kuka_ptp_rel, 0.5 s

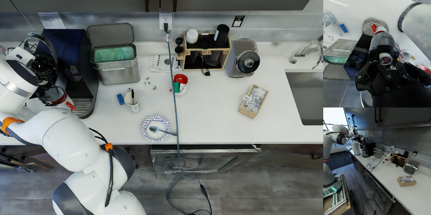R joints 22 34 30 -66 -36 116 40, 640 500 309, 43 8 -90, -24 97 -3, 49. Camera 143 -49 1061, 45 2 -89, 3 -100 0

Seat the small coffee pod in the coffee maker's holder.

PTP_REL {A1 -0.31, A2 0.03, A3 0.27, A4 -0.22, A5 -0.32, A6 0.16, A7 0.23}
GRIP(14.6)
